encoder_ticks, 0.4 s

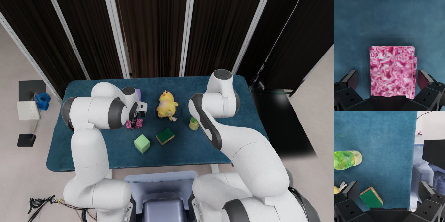R joints 1 -40 1 -153 0 112 45, 331 -237 321, -1 -1 -100, -100 -3 1, 85. L joints -6 26 -3 -132 4 158 37, 514 163 20, 0 0 -100, -100 8 0, 85. Camera -178 2 1188, 55 -4 -83, -5 -100 2
2060,1588,2060,309,2053,3323,2561,85,1976,2342,2014,546,2093,3846,2468,85

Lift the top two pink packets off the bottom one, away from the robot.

2060,1588,2060,309,2053,3323,2561,85,1976,2337,2014,541,2093,3844,2468,85
